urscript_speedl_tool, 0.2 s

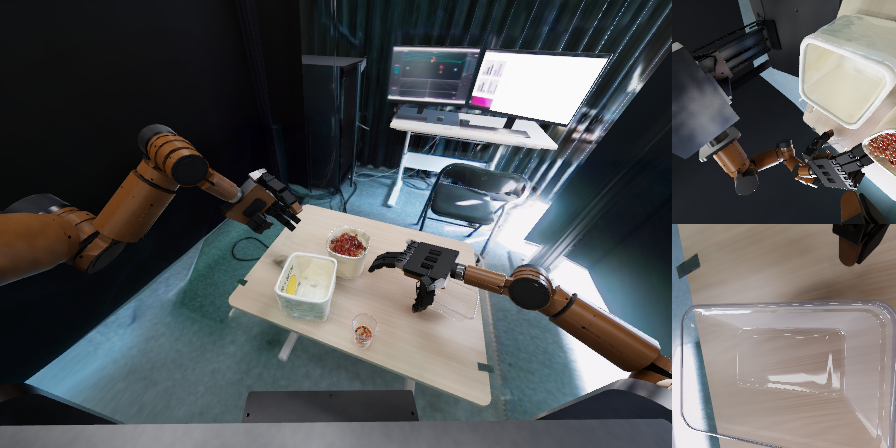R 241 650 415, 2 98 -22, 23 -22 -95, 150, tips -94 -45 167, -184 -207 116, -160 -231 112, -37 -90 43, -18 -109 35. L -129 460 545, 86 23 -46, -19 97 15, 151, tips -95 47 167, -184 208 114, -160 232 110, -37 91 42, -18 109 36. Base. Camera 697, 1 65 76, 100 -2 0

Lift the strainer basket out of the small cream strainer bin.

speedl(in_tool([0.000, 0.000, 0.000, 0.00, 0.00, 0.00]), a=5) # right
rq_move(0) # right
set_thumb([0.000, 0.000, 0.000]) # right
set_index([0.000, 0.000, 0.000]) # right
set_middle([0.000, 0.000, 0.000]) # right
set_ring([0.000, 0.000, 0.000]) # right
set_little([0.000, 0.000, 0.000]) # right
speedl(in_tool([-0.088, 0.104, 0.181, -0.96, 0.75, 0.67]), a=5) # left
rq_move(0) # left
set_thumb([0.000, 0.000, 0.000]) # left
set_index([0.000, 0.000, 0.000]) # left
set_middle([0.000, 0.000, 0.000]) # left
set_ring([0.000, 0.000, 0.000]) # left
set_little([0.000, 0.000, 0.000]) # left
set_base([0.000, 0.000, 0.00])
